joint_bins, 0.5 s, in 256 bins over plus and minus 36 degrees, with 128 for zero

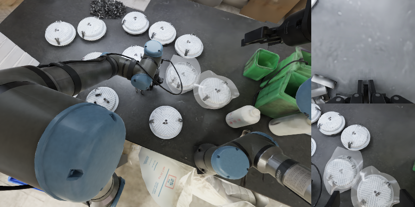R joints -74 -54 -112 -78 84 16, 370 -367 424, 48 0 -88, -2 -100 -1, 88. L joints -115 -113 -111 -48 91 -10, 441 -40 21, 0 0 -100, -26 -97 0, 11. Camera 74 -5 760, 32 -6 -95, -8 -100 4

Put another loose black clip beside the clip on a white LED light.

128 128 128 128 128 128 255 135 142 149 93 128 135 0
